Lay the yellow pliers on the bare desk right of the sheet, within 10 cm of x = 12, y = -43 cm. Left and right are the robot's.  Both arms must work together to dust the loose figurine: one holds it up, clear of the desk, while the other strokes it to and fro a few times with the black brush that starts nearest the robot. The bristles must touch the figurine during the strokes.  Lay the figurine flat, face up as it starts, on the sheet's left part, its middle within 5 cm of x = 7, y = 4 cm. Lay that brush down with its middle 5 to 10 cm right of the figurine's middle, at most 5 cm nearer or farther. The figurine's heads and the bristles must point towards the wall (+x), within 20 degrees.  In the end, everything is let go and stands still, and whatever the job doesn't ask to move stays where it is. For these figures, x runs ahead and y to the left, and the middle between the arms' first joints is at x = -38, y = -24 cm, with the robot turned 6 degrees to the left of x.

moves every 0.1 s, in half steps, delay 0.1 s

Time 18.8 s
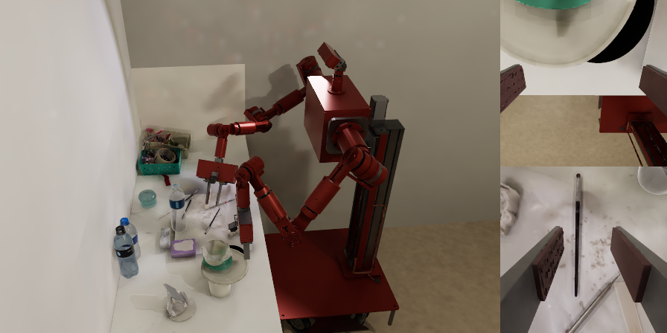C534 R457796617484581444404501529037e513750709 L494781540504600500489501599094e532754527

R502520462
R500514480
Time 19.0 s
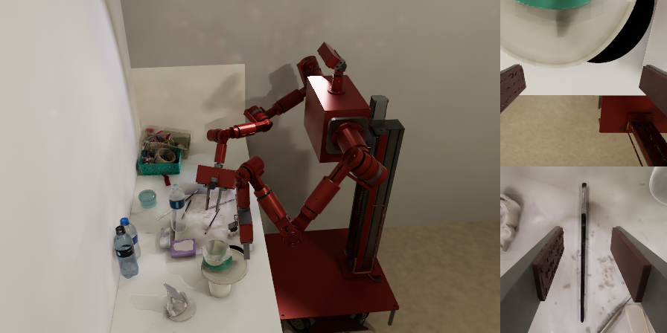C534 R458799612485581443404502529037e513747705 L494781540504600500489501599094e532754527

R501506490
hold
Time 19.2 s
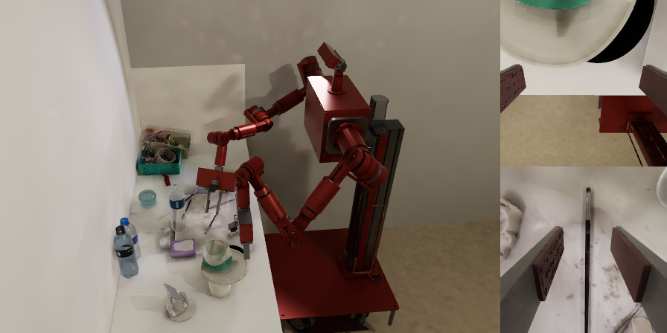C534 R458800610485581443404502528037e514746704 L494781540504600500489501599094e532754527

hold
hold
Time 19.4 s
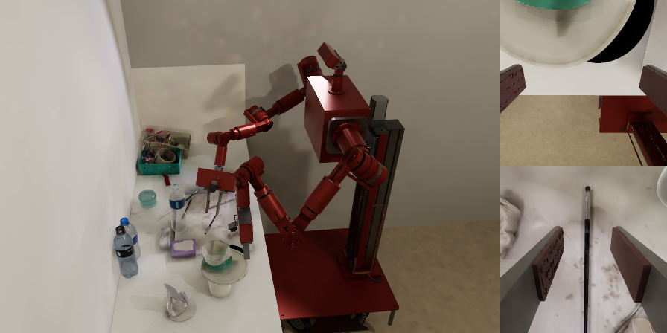C534 R458800610485581443404502528037e514746704 L494781540504600500489501599094e532754527

R496512496498500502490
R495526491494502503490
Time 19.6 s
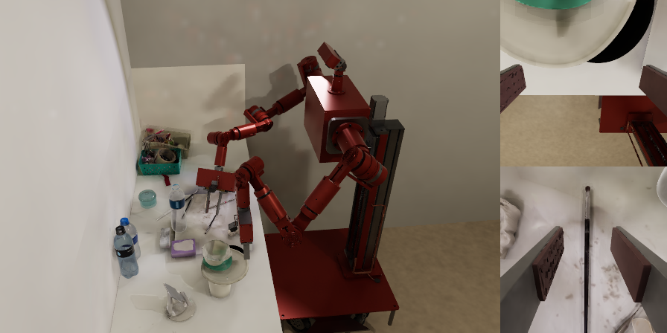C534 R457800610484581443404501528035e514747704 L494781540504600500489501599094e532754527

R499536494494502501489
R500542496496502502491
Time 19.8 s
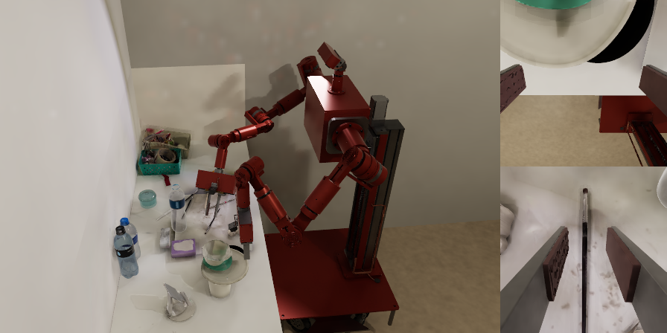C534 R457803608483579441404501529027e515748704 L494781540504600500489501599094e532754527

R498530498
R500518500
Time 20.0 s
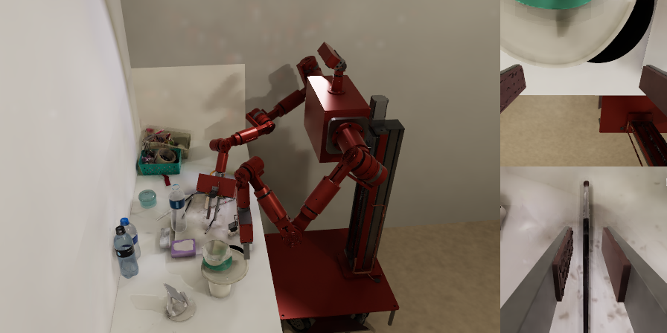C534 R457807608482578440405501530022e516750704 L494781540504600500489501599094e532754527

R502508498
hold
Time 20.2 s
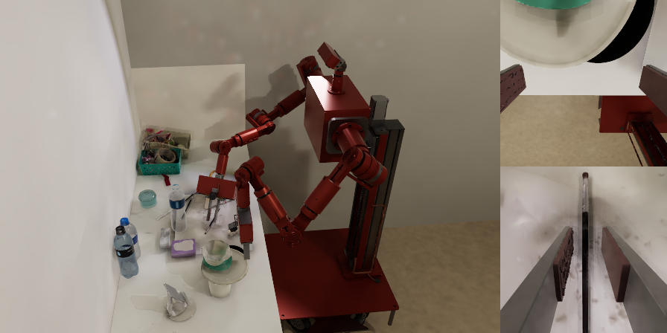C534 R457809608482578440405501530022e516750704 L494781540504600500489501599094e532754527

hold
hold
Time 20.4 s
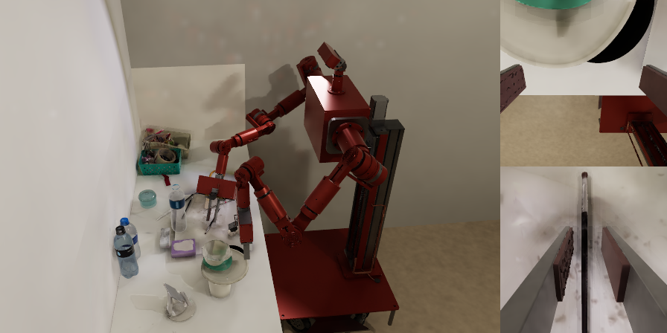C534 R457809608482578440405501530022e516750704 L494781540504600500489501599094e532754527

R500502500
R500504500
R500504500
R500506500
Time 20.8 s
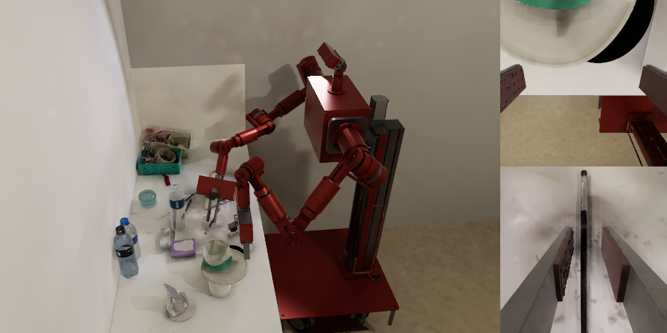C534 R457809608482578440405501530022e516750704 L494781540504600500489501599094e532754527

R500506500
R500504500
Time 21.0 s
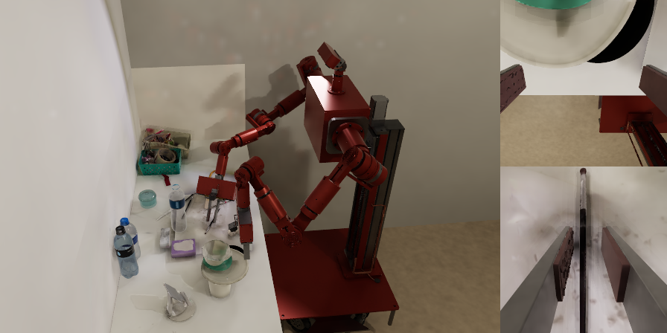C534 R456810608482578440405501530022e516750704 L494781540504600500489501599094e532754527

R500506500
R500500500
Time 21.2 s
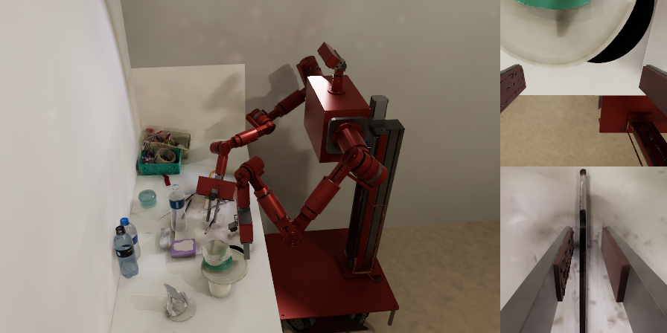C534 R456810608482578440405501530022e516750704 L494781540504600500489501599094e532754527

R500500500500500500500
R499488494
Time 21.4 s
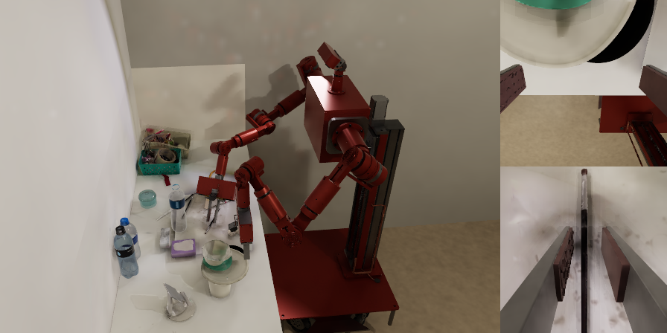C534 R457809608482577439405501530022e517750704 L494781540504600500489501599094e532754527

R500496500
hold
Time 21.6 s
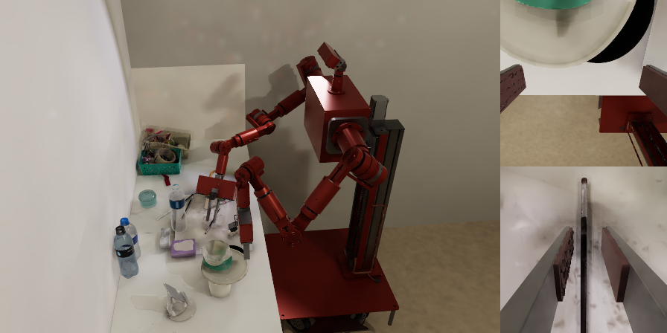C534 R456808607481577439404500530022e517750704 L494781540504600500489501599094e532754527

hold
hold
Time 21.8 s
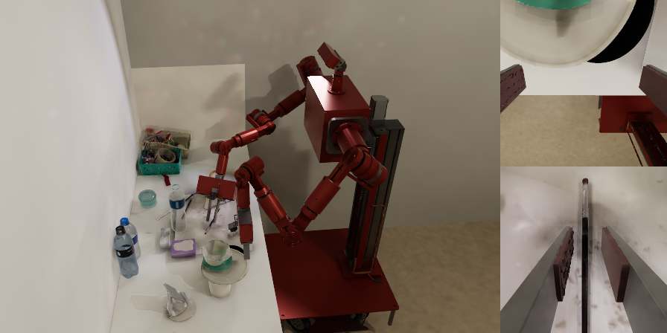C534 R457808607481577439404500530022e517750704 L494781540504600500489501599094e532754527

hold
R502504502504500498500
R503506506506500497500
R503506508506500497500
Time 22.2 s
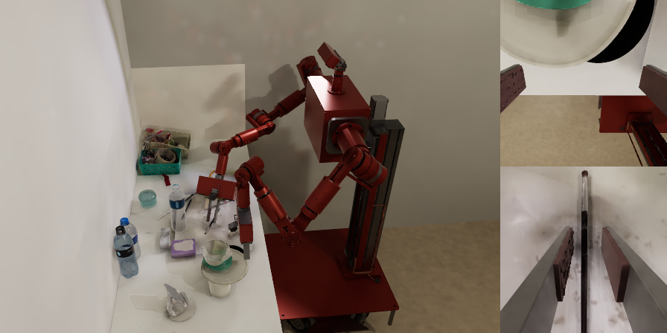C534 R457809608482578440404501530022e516750704 L494781540504600500489501599094e532754527

R503506506506502497500
R502502502
